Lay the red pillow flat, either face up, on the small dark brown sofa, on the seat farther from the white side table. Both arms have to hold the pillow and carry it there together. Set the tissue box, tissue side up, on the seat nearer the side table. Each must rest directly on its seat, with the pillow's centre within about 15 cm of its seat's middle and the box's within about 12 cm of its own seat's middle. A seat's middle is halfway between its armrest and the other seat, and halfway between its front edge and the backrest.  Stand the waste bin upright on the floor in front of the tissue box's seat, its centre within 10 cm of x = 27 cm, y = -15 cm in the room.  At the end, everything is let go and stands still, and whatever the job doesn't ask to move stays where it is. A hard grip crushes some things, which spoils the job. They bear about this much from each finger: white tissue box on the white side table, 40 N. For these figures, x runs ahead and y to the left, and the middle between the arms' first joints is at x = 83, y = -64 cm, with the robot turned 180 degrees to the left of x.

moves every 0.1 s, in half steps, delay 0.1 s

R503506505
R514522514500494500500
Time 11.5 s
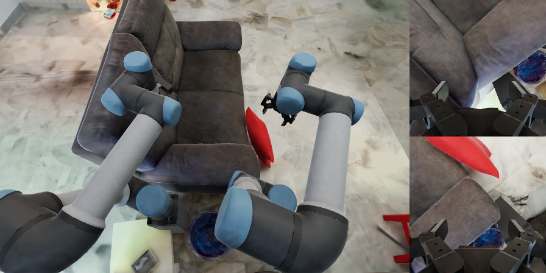C561 R578679371498600497573499431085 L455676372501600499573498432085

R527546531498486498500
R547580548498478498500
R563616563496470497500
R578650571494462497500
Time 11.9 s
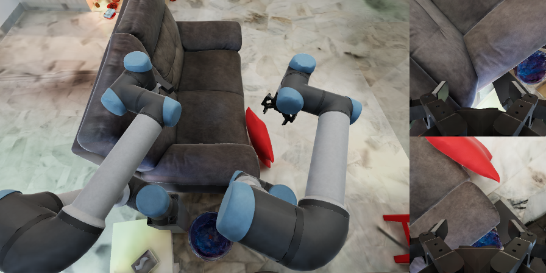C561 R581684376499600497577498436085 L455676372501600499573498432085

R588680571492454497500
R595706564492448497500
R595726550490444496500
R592738531490442496500
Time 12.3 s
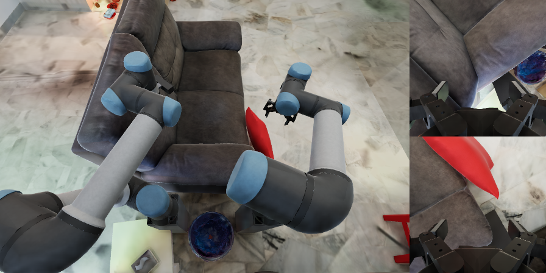C561 R592706385502600495588496452085 L455676372501600499573498432085

R585744512488440496500
R575742490488438498500
R561732472488440498500
R548716455488442500500
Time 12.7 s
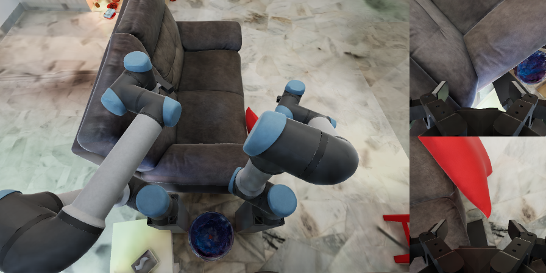C561 R603734388505600492597493476085 L455676372501600499573498432085

R536694443488446500500
R524670437488452500500
R517642436488458500500
R509612443490466500500
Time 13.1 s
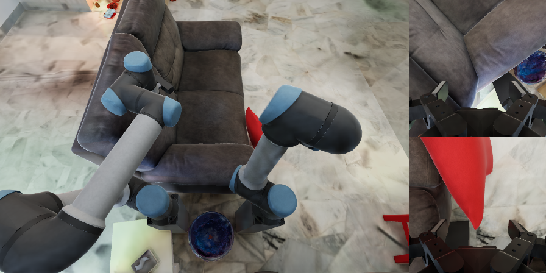C561 R607757382508599489600492499085 L455676372501600499573498432085

R503580454492474501500
R502552466494484501500
R500530478496490501500
R499516484
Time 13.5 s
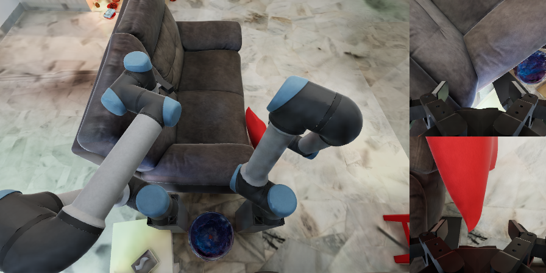C561 R608766378509599487599492509085 L455676372501600499573498432085

R498510489
R497506491
R497506491
R497504493
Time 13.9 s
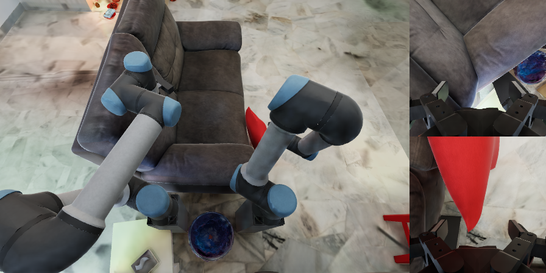C561 R608767377509599487599492510085 L455676372501600499573498432085

R497502493
R498502498
hold
hold
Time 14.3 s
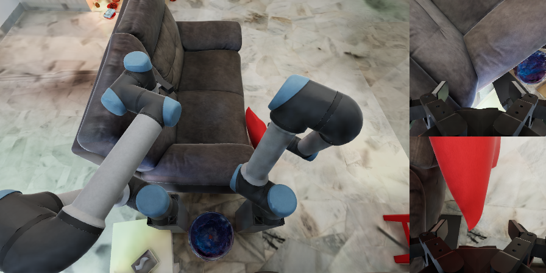C561 R608767376509599486599492510085 L455676372501600499573498432085

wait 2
L505500507
L518496523500494500500
L538492551500488500500
L567490584500480498500
L600490622498472498500
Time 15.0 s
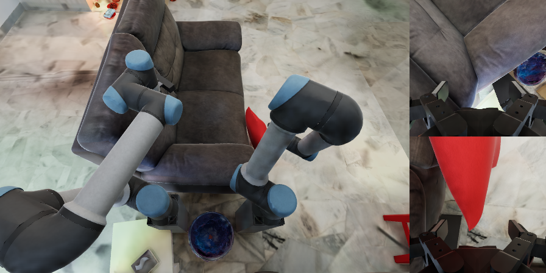C561 R608767376509599486599492510085 L457676376501600499575498434085

L633496653499464496500
L667508683499458496500
L638512648499466496500
L662528664499462496500
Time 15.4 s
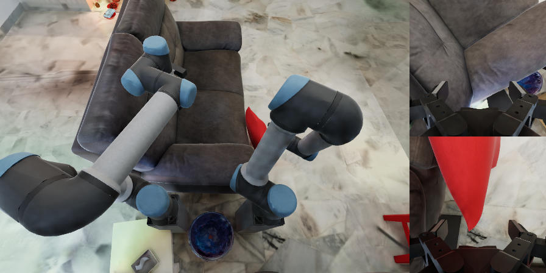C561 R608767376509599486599492510085 L473675394503600499584497446085

L688550677497456495500
L655546643498464498500
L687572660496458497500
L714602669496454497500
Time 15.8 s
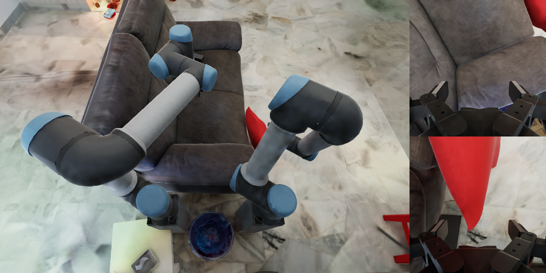C561 R608767376509599486599492510085 L492680413504600499592495461085

L677588634496462497500
L706620643497456495500
L654594602496468497500
L685628611496462497500
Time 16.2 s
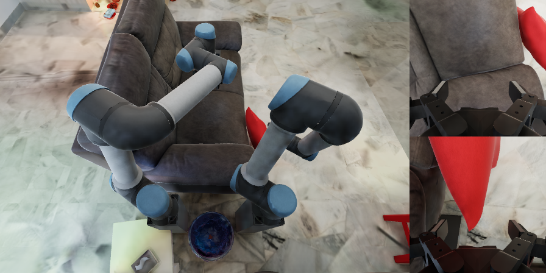C561 R608767376509599486599492510085 L515692431506600498597494477085

L710662613494456497500
L674638589496464497500
L694670588494460497500
L642630560496470497500
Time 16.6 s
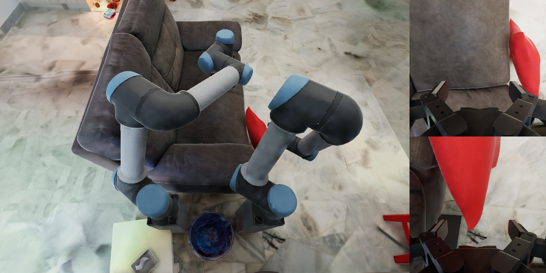C561 R608767376509599486599492510085 L537708443507600497600493493085

L661660559494466497500
L672684552494464497500
L640652539494470497500
L644670534494468499500
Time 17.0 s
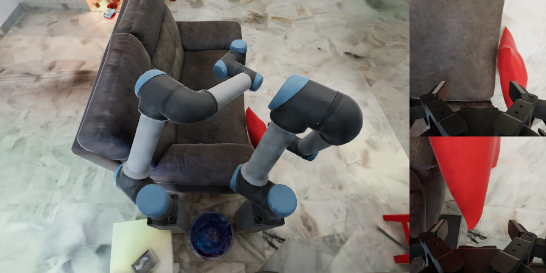C561 R608767376509599486599492510085 L556727450509600497599492508085

L636672524494468499500
L631674517494470499500
L614658510496474499500
L586624504496480499500
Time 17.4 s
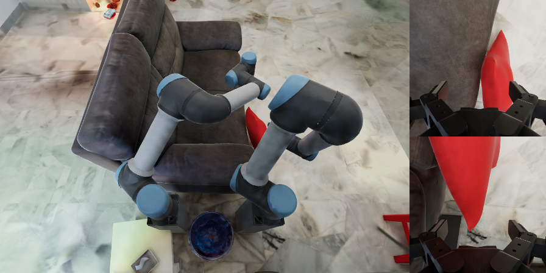C561 R608767376509599486599492510085 L571746454510599495598491520085

L557584501498486500500
L535552498498492500500
L519528497
L511516498
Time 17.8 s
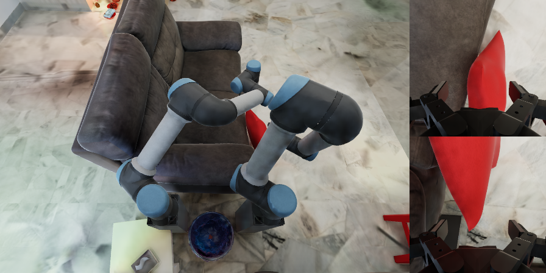C561 R608767376509599486599492510085 L578756454510599495596492526085

L506510499
L504508499
L504506499
L502504498
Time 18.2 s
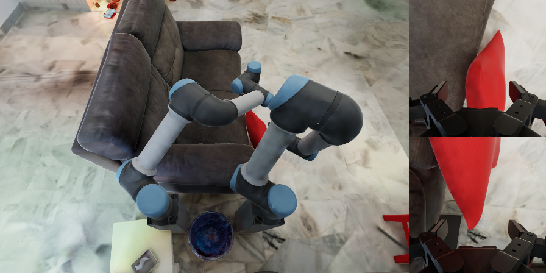C561 R608767376509599486599492510085 L578757454510599495596492526085

hold
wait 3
R496510497 L500510500
R494522497 L502522500
R491534494500502500500 L504534499
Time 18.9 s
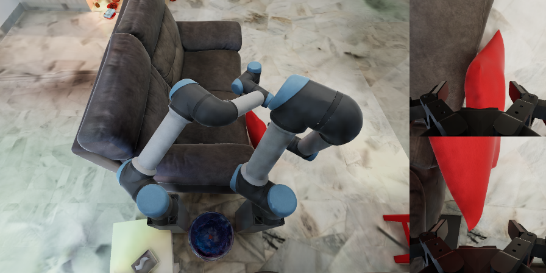C561 R608767376509599486599492510085 L579758454510599495596491526085

R489542494 L506542499
R489546494 L506546499
R487548494502502502500 L508548499
R487550494 L508548499502502500500
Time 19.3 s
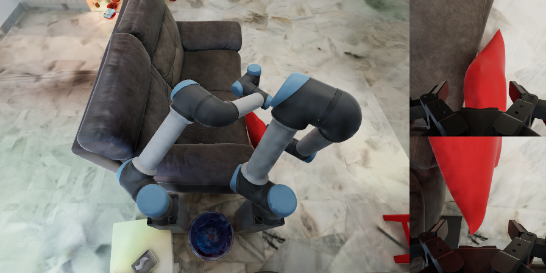C561 R607772376509599486599492509085 L579763453510599495596492526085

R488546496 L508544499
R493546495 L506544499
R497546495 L506546499
R499548494 L504548499
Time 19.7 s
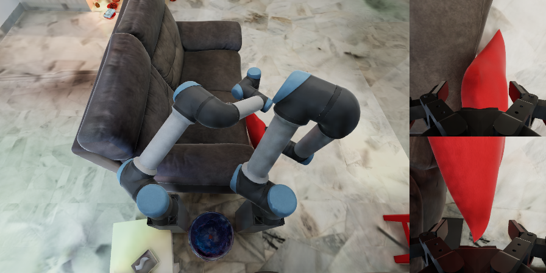C561 R605778375508599487599493509085 L581768453510599495596491526085

R501548494 L504550499
R503550492 L504550499
R503550492 L504550499
R505550493 L504550499
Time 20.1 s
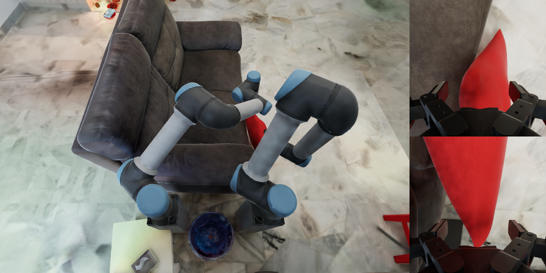C561 R605783375508599487599493509085 L581774453510599495596491525085

R505546495 L504544499
R507540497 L504540501
R507536497 L504534501
R506526499500502500460 L502526500500500502460
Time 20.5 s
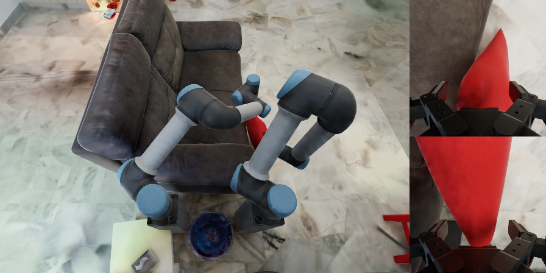C561 R606789374508599487599493509085 L582779453510599495596491525085

R506518499500502500460 L502516500500500502460
R506510501500502500460 L500510502500500500460
R504506501 L500504502
R504504501500502500460 L498502502500500500460
